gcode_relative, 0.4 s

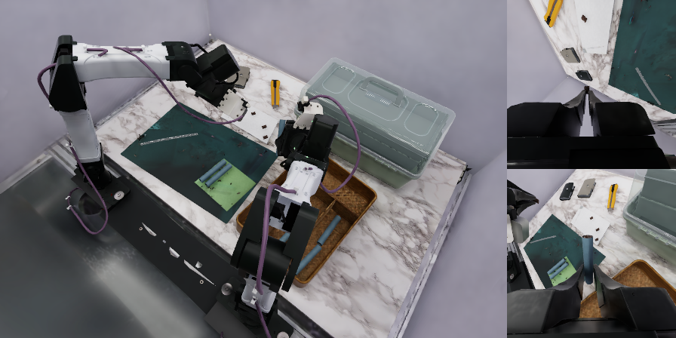R 392 -100 157, 49 77 -41, 71 -63 -32, 17. L 398 156 188, 55 11 -83, -84 3 -55, 4. Camera -58 -349 831, 41 32 -85, 62 -79 0

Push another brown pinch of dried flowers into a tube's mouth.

T1 G91 G1 X4.4 Y53.3 Z-5.8 A6.3 B-9.7 C10.6 S9.9
T2 G91 G1 X-7.3 Y-8.5 Z16.9 A11.3 B2.5 C-11.6 S0.0
